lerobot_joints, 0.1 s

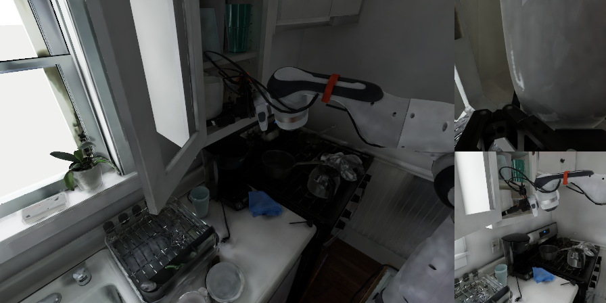R joints 2 -1 13 -99 71 144 101, 689 266 537, 60 74 -29, 77 -63 0, 79. Camera 100 621 855, 66 -50 -56, -60 -80 0
{"j1.pos": 2.1, "j2.pos": -1.4, "j3.pos": 12.8, "j4.pos": -99.4, "j5.pos": 70.7, "j6.pos": 143.5, "j7.pos": 101.0, "grip.pos": 90}

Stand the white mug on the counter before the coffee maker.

{"j1.pos": 0.3, "j2.pos": -7.0, "j3.pos": 11.5, "j4.pos": -104.7, "j5.pos": 72.8, "j6.pos": 140.3, "j7.pos": 99.1, "grip.pos": 45}
